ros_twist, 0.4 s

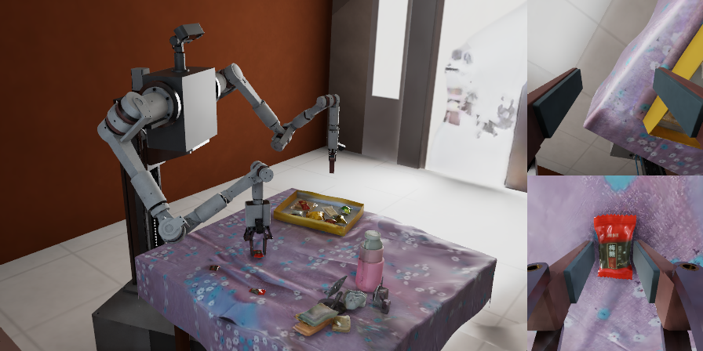R 386 -195 17, 0 0 -100, -87 -49 0, 37. L 509 416 142, 0 1 -100, 23 -97 -1, 67. Camera 949 -1676 884, -32 88 -34, 94 34 0

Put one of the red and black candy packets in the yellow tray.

right_twist: {linear: {x: 0.000, y: 0.001, z: -0.004}, angular: {x: 0.01, y: 0.00, z: 0.00}}
right_gripper: {position: 0.029}
left_twist: {linear: {x: 0.000, y: 0.000, z: 0.000}, angular: {x: 0.00, y: 0.00, z: 0.00}}
left_gripper: {position: 0.068}
